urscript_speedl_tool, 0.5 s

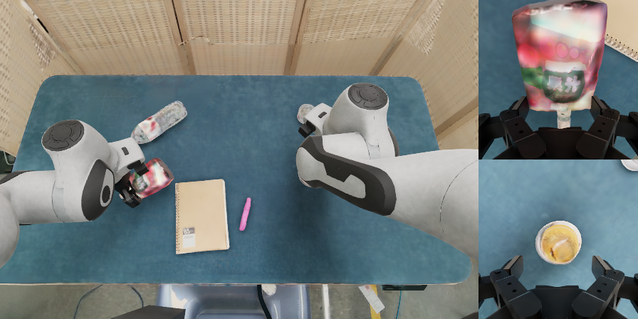R 228 751 296, 0 100 0, 76 0 65, 85. L -304 758 220, 0 100 0, 55 0 -84, 75. Camera 851, 0 93 38, 100 0 0

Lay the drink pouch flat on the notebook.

speedl(in_tool([0.000, 0.000, 0.000, 0.00, 0.00, 0.00]), a=5) # right
rq_move(0) # right
speedl(in_tool([0.048, 0.126, 0.021, -0.01, 0.01, 0.34]), a=5) # left
rq_move(150) # left
